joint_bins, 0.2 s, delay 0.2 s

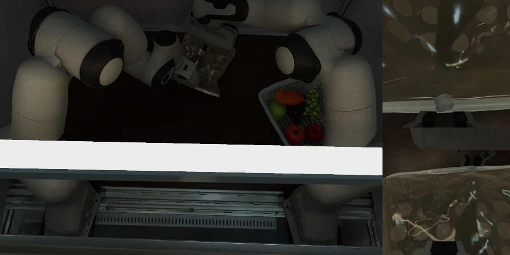R joints 23 43 7 -86 13 116 -86, 563 -34 125, -32 16 -94, 45 89 0, 0. L joints -39 29 3 -130 -4 167 37, 457 80 52, 12 -8 -99, -42 -91 2, 14. Camera -298 19 1150, 45 -1 -89, 3 -100 2

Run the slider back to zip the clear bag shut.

128 128 128 128 128 128 128 0 115 133 131 135 129 125 117 34
